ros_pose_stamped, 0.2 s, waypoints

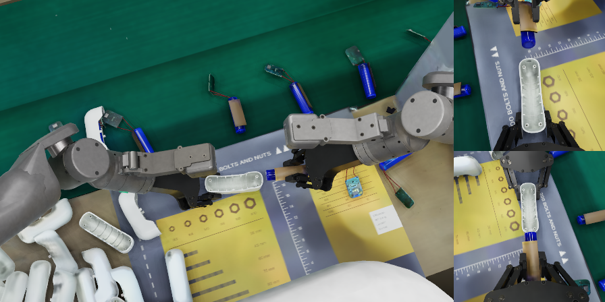R 309 -156 76, 16 62 -77, 97 -24 0, 17. L 340 -34 18, -18 -71 -68, -97 25 0, 29. Camera 124 15 889, 29 -10 -95, -32 -95 0
right_pose: {position: {x: 0.3089, y: -0.1560, z: 0.0762}, orientation: {x: -0.740, y: -0.580, z: -0.268, w: 0.208}}
right_gripper: {position: 0.0170}
left_pose: {position: {x: 0.3398, y: -0.0336, z: 0.0180}, orientation: {x: 0.563, y: -0.724, z: 0.244, w: 0.314}}
left_gripper: {position: 0.0286}

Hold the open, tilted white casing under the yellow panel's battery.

right_pose: {position: {x: 0.3087, y: -0.1558, z: 0.0762}, orientation: {x: -0.740, y: -0.580, z: -0.268, w: 0.208}}
right_gripper: {position: 0.0000}
left_pose: {position: {x: 0.3400, y: -0.0326, z: 0.0180}, orientation: {x: 0.563, y: -0.724, z: 0.244, w: 0.315}}
left_gripper: {position: 0.0000}
